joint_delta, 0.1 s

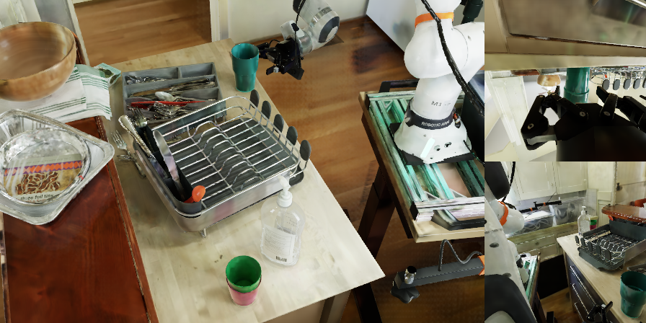R joints -76 48 12 -113 77 93 -159, 452 -327 52, 83 56 1, -56 83 -1, 84. Camera 644 981 1035, -7 -67 -74, -99 11 0

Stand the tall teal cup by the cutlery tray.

R484493501500477484517501
